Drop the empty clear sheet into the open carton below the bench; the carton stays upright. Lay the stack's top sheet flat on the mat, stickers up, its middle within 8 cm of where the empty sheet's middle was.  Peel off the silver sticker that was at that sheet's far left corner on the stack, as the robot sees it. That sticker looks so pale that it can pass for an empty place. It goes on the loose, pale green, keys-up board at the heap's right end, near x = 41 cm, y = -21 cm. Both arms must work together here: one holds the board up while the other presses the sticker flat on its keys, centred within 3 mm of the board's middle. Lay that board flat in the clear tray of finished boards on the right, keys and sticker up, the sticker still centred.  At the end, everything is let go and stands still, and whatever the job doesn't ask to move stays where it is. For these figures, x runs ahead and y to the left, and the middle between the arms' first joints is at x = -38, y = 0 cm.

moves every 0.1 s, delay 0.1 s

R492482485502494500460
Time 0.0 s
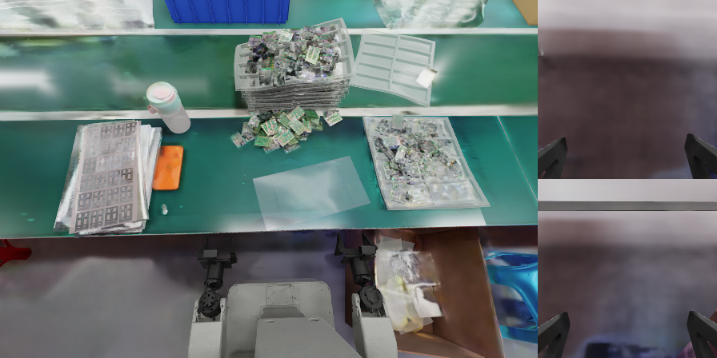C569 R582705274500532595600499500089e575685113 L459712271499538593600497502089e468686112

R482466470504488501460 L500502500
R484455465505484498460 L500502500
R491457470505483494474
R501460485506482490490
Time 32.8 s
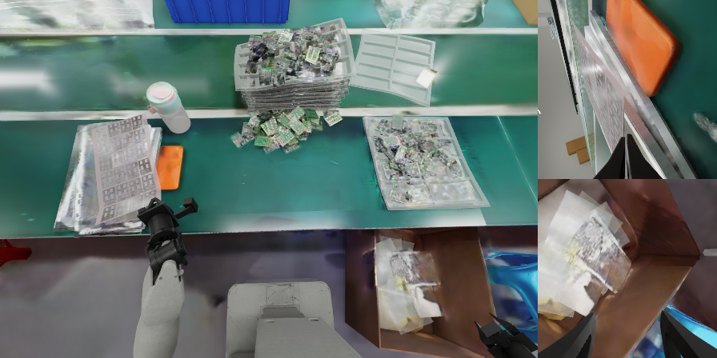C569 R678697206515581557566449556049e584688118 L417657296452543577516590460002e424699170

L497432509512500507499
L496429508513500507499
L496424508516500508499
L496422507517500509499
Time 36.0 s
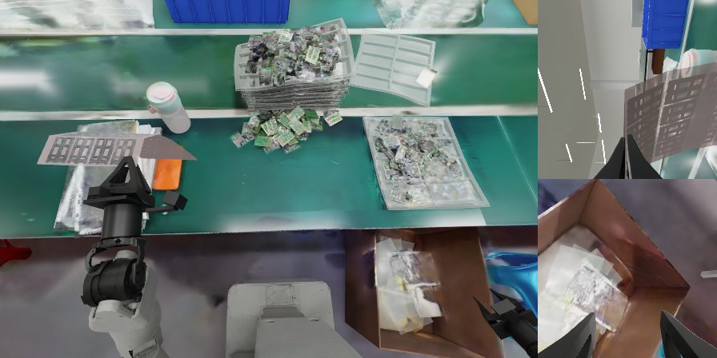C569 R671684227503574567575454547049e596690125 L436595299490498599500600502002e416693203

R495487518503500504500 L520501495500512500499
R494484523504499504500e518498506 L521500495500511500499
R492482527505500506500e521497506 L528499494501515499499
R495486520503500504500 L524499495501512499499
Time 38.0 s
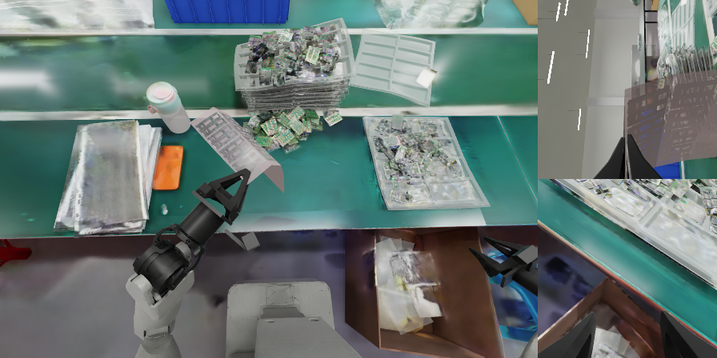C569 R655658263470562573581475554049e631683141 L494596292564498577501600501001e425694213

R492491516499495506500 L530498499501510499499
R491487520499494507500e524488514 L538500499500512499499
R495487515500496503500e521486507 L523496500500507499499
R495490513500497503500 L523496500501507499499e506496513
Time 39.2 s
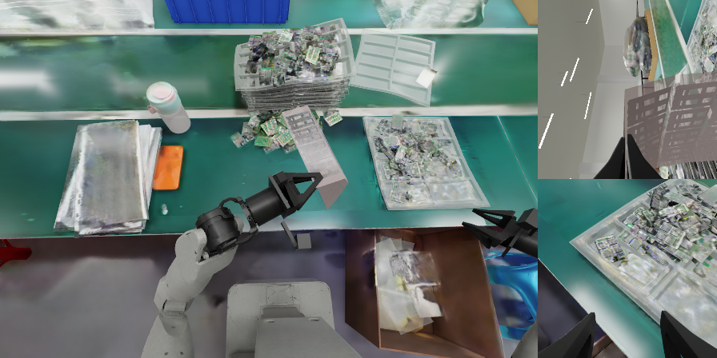C569 R644647280445555562571492570049e650673156 L530598290589498545502600500001e438691228

R488492518499494504500e518483513 L529504500500510500499
R487495521498493503500 L536508498500513501499
R486494521499492502500 L515516498500509501499
R484494521499492502500 L494525499500505503499
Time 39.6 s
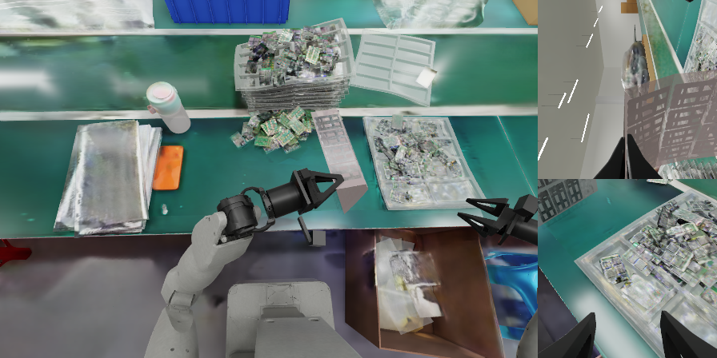C569 R639644287437553557565497576049e656668162 L541600289595499532501600501001e442691231

R483497519499492502500e517482519 L483534501499502504499
R483498518499492500500e517481516 L480536501498501505499
R484502517499492499500 L477532500498500505499
R483503517499492499500 L474532500499499506499
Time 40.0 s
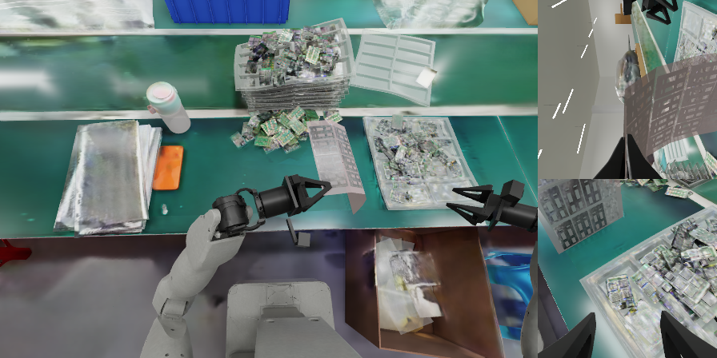C569 R631644294429552547556500583049e661663170 L536611289596503528496600501002e435693224

R490499511500495499500 L482522499499499504499
R490500511500495499500 L483523499499500503499
R486503514500494499500 L479525499499500504499
R482506516499492498500 L474529498499500505499e469496475
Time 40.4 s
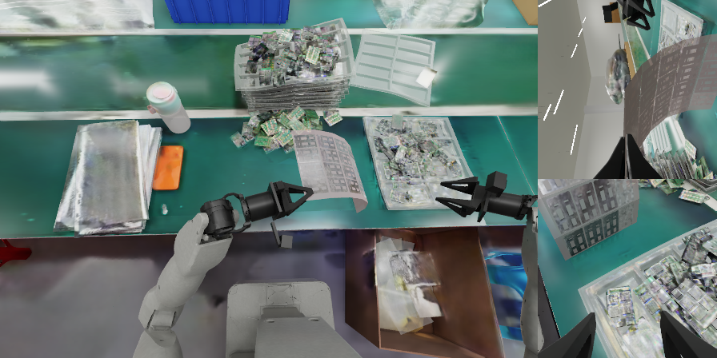C569 R625646298426553540548500588049e664659176 L528620288596509528491600500002e426693215

R490500511500495498500e509485513 L481524500498499505499
R491498512500495498500 L482523499499500504499
R487502514500494499500 L479523499500500504499
R483506516499492498500 L473529499499500505499
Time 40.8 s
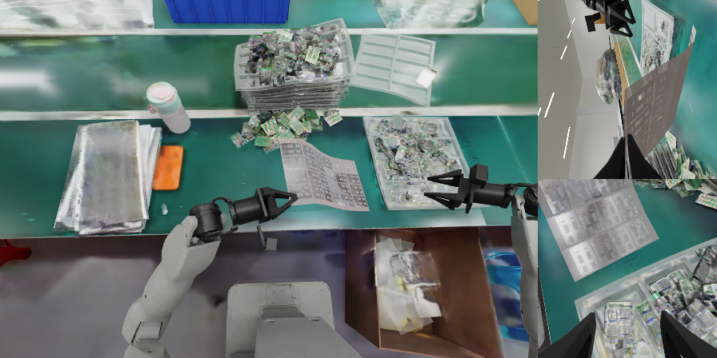C569 R619648302423555532539501592049e667654182 L520629287595514528485599500002e418692208

R491499512500495499500 L481525499498499505499
R491497514501495498500 L483523499498500504499
R488498514501495499500 L480525499499500505499
R488501512500495499500 L485518500500499504499
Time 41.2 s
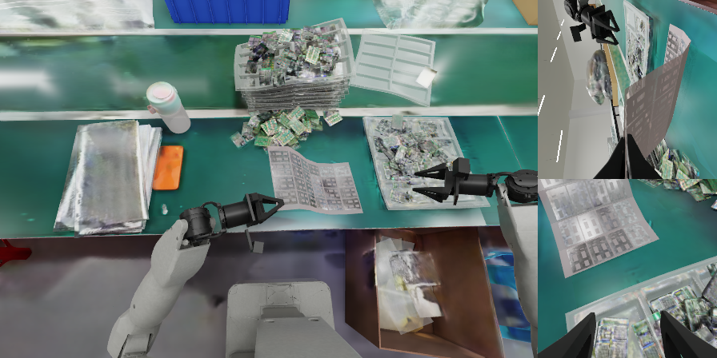C569 R613651307421557525531501595049e669649190 L513637286594521527479598499002e411690200

R490497513501495499500 L485521501499499504499
R485501517500493499500 L484524500499500504499
R479503520499490498500 L479531499499500506499
R481501520500491498500e492501535 L482529500498499506499
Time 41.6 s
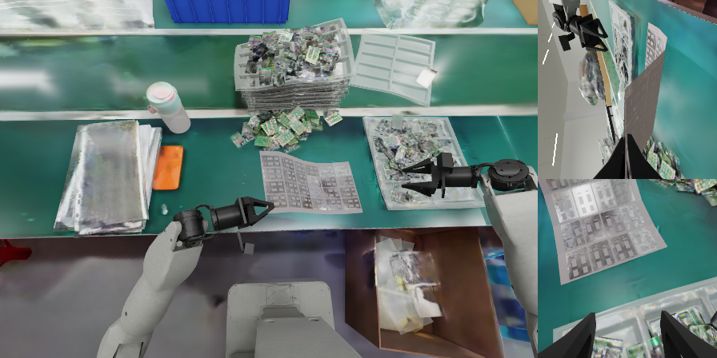C569 R607653311420558517523502597049e668648197 L506645286593526528473596499002e406688193

R475502524500489498500e486506545 L485528499498499506499e480487486
R468505528500486498500e480509553 L484530499499500507499e478485487
R472504525500488498500e483506546 L486524500499500507499
R469505527500487498500e480506550 L488523501498499505499
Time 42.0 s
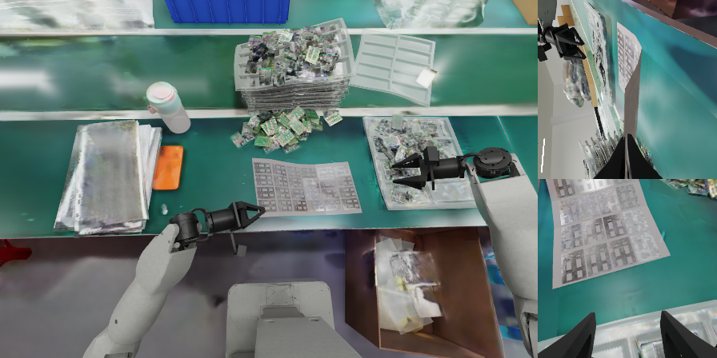C569 R601656315420560509514503599049e666649207 L500656285590535527464593498002e400685187

R468504528500487498500e479504551 L490521500499499504499
R469503528500487498500e479501550 L489522500500500505499e484486492
R476501522500490499500e485497539 L493515499499500503499e482484497
R479499520500492499500e487495534 L491513500499500504499
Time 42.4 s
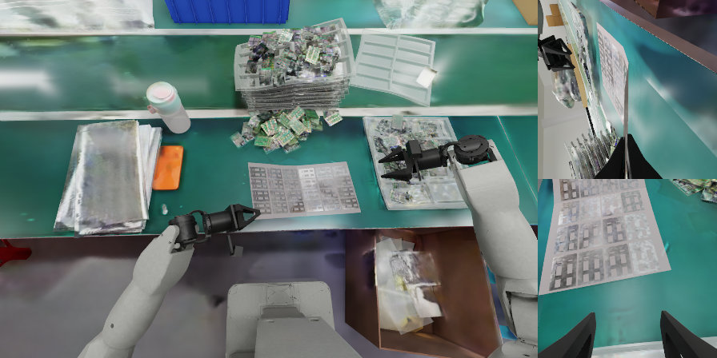C569 R594658320421561501504504600049e661650217 L498663285588538528461592497002e397683184

R484498517501494499500e490494527 L492510502500499503499
R489496514501495499500 L495510501
R493498509500497500500 L495510501499499502499e487487499
R495500508500498500500 L495508501e483483501
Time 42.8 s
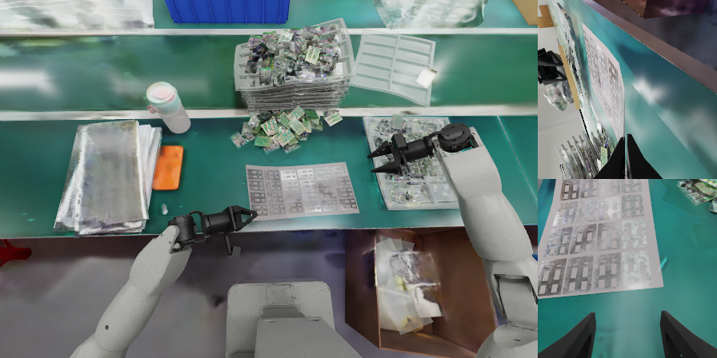C569 R587660325422562492494505600049e657649227 L495667285586543527456590497002e393679183

R494502506500498500500e501490508 L493509501500500503499
R494503505500497500500e502487508 L493506503501500503499
R497498506 L496507501
R502494507501500499500 L497505501e489488502
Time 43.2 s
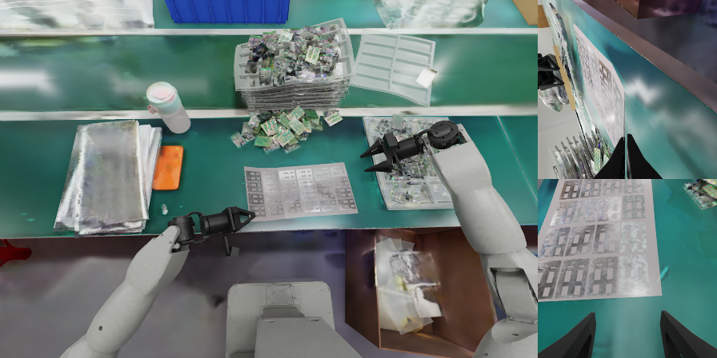C569 R583661327422562488490506599049e656647231 L494670285585545527454589497002e388674183

R501498504 L498503501e490489502
Re502495501 L496503501
R499502500e502496500 L496499504
L499500502
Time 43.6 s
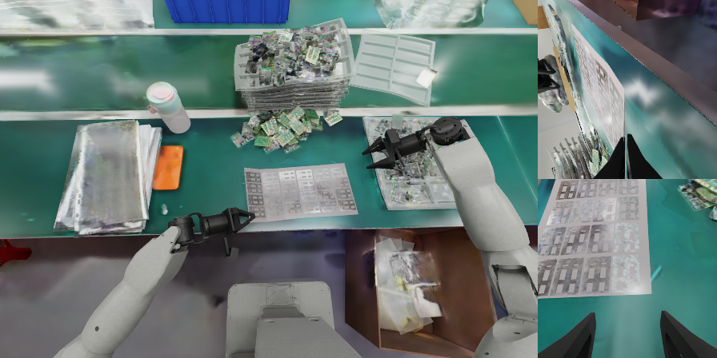C569 R583660328423563488489505599049e656645232 L493671284585545527454589496002e386672183

R503498501 L499501502
hold
R500502500
R499502500
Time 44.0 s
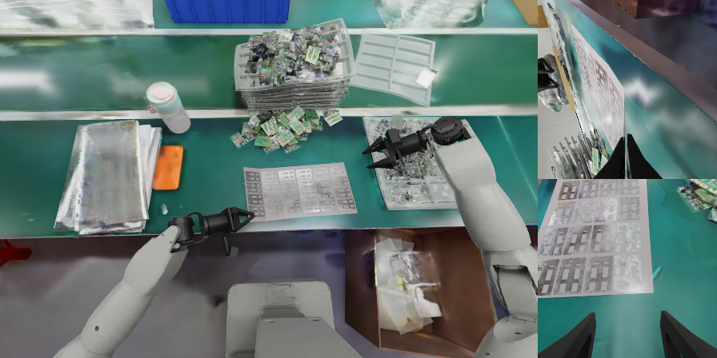C569 R584659328423563489490505599049e656645232 L493672285585545527454589496002e386672183

hold
hold
hold
L500500500500500501525
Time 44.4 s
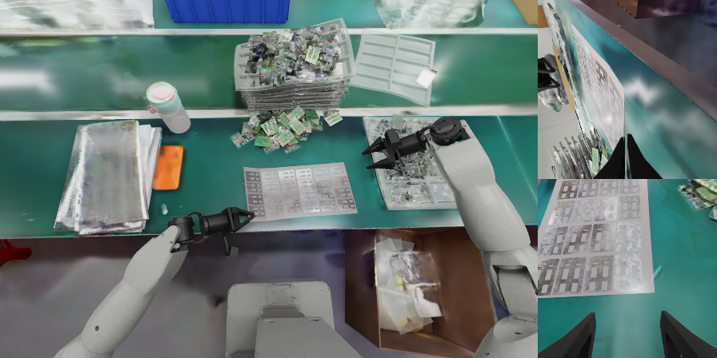C569 R584660328423563489490505599049e656645232 L493672285585545527454589496002e386672183

L500500500500500501525
L500499500500500500519
hold
hold
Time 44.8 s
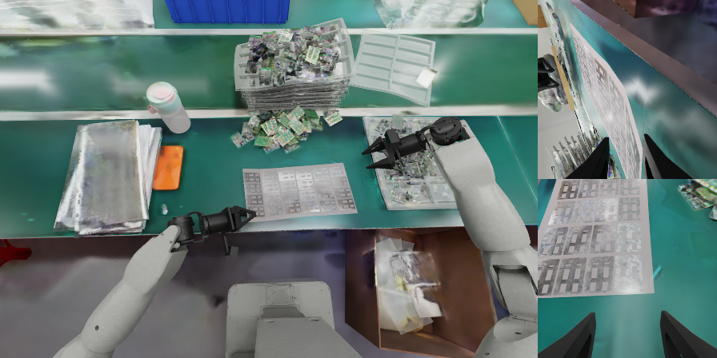C569 R584660328423563489490505599049e656645232 L493671285585546527453588497025e386672183

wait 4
L488500496500495500500
L476500493500491500500
R497503499 L473495491495489500500
R494507499e503494500 L477490491490488499500e478471481
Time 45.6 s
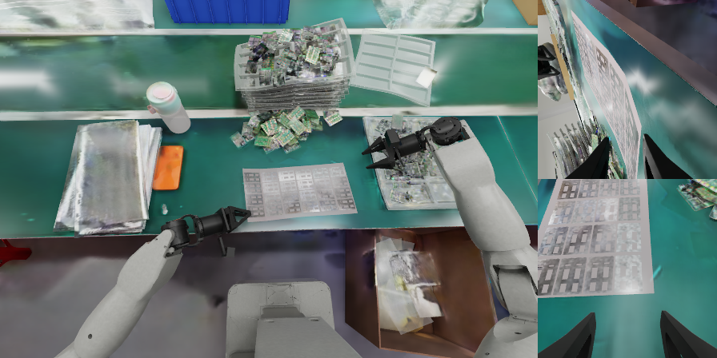C569 R584660328423563489490505599049e656645232 L488670285583545534455589492025e384669179

R491509498e503494499 L488478496487490497500
R493507498 L496471501486492497500
R494502499 L499466507486492497500
R492505498 L499464510487492497500
